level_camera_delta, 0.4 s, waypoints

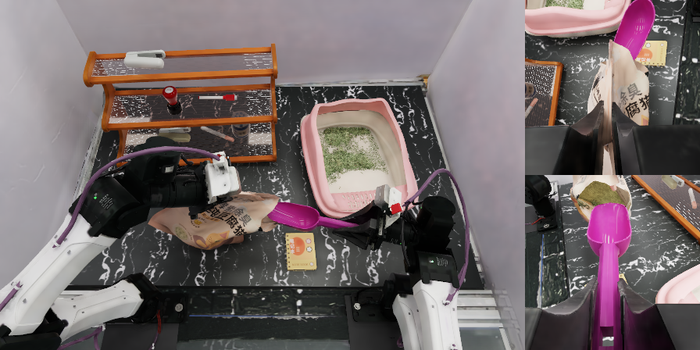R 168 745 309, -96 7 28, 28 6 96, 21. L -75 638 330, 81 51 28, 17 25 -95, 6. Camera 934, -1 86 51, 100 1 0

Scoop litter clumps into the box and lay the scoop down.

R499502497498498501479 L503500497499503499494
